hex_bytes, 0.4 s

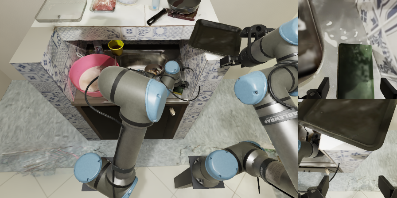R 367 506 490, -3 88 48, 100 0 5, 88. L 219 903 662, 30 92 27, 93 -22 -30, 87. Camera 1085, 1 85 53, 100 -2 0

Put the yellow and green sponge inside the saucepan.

8008008008008008000007FD8148658008008000CE
